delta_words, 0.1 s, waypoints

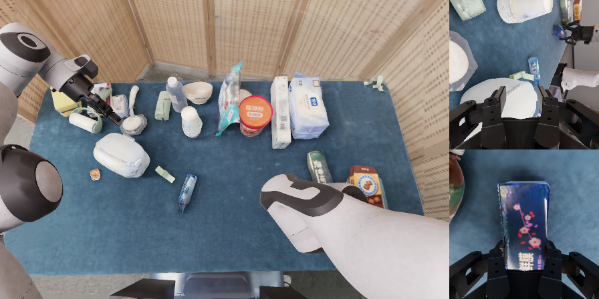R 225 811 111, -12 98 14, -70 1 -71, 41. L -335 681 349, 67 57 -48, 47 -82 -33, 42. Camera 839, 1 94 34, 100 -1 0

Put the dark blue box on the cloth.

R left 11 down 3 away 14 tipaway 1 ccw 2 tipleft 2 close 40 L right 0 tipaway 0 open 1
